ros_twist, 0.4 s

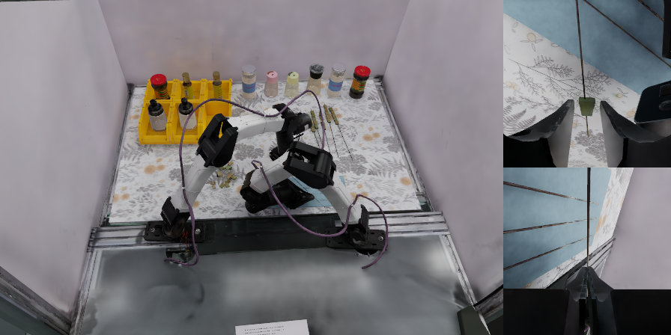R 137 -152 47, 54 -72 -43, 27 -34 90, 1. L 253 -57 63, -17 -16 -97, -64 77 -1, 27. Camera -593 17 1155, 61 3 -79, 4 -100 0

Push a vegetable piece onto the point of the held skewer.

right_twist: {linear: {x: 0.000, y: 0.000, z: 0.000}, angular: {x: -0.01, y: 0.01, z: 0.00}}
right_gripper: {position: 0.000}
left_twist: {linear: {x: -0.001, y: 0.004, z: -0.001}, angular: {x: 0.00, y: 0.00, z: 0.00}}
left_gripper: {position: 0.027}
